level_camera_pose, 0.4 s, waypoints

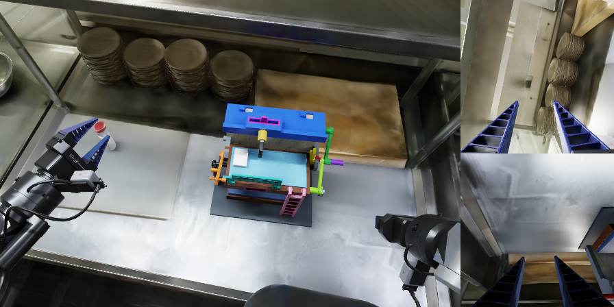R 369 718 246, 5 90 44, -99 1 11, 46. L -293 594 413, 53 3 84, 21 96 -17, 53. Camera 851, 0 86 51, 100 0 0
R592679311505590544401501511046 L427648353553503584521596483053

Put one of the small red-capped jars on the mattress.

R592680311504590544401499511045 L416662367526504596565573479054
